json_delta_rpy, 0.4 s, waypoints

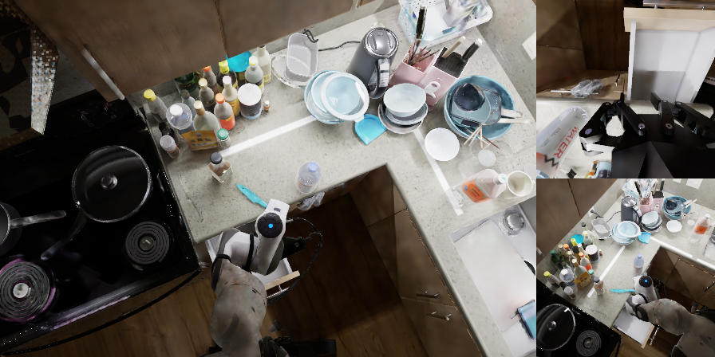R 591 -24 67, 6 -3 -100, -35 93 -5, 61. Camera 444 6 1464, 23 -2 -97, -7 -100 1

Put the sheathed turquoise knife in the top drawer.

{"arm": {"position": {"x": 52.2, "y": -0.8, "z": 3.2}, "rotation": {"roll": -2.4, "pitch": 1.8, "yaw": 17.7}, "grip": 0.74}}
